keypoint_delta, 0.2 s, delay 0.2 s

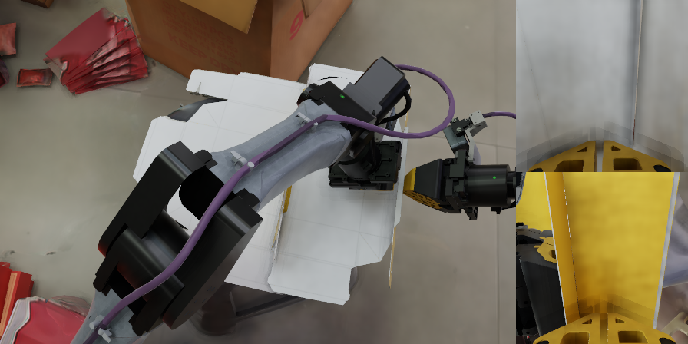R 219 660 219, -82 54 18, 52 84 -13, 0. L 186 689 233, 50 86 -11, 84 -51 -19, 0. Camera 700, 0 94 34, 100 0 0

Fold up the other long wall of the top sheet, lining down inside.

R493501504500500499500500499 L497508498494504497494503497
